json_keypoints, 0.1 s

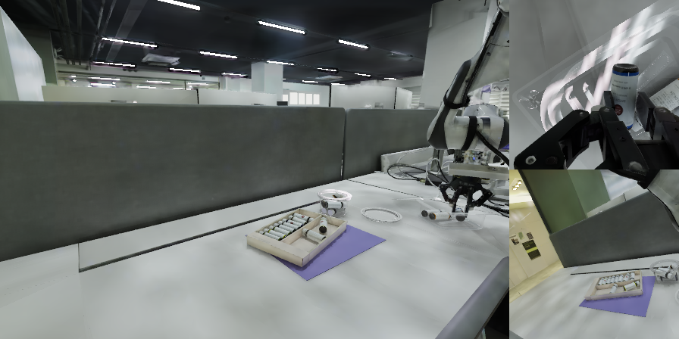R 395 -490 42, 2 -1 -100, 94 35 2, 23. Camera 149 525 361, 80 -57 -21, -58 -81 -1
{"arm": {"points": [392.6, -489.0, 162.3, 375.0, -497.3, 42.0, 415.1, -482.4, 42.6]}}

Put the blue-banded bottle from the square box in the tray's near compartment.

{"arm": {"points": [395.7, -464.0, 235.5, 386.1, -467.2, 115.5, 404.8, -460.1, 115.5]}}
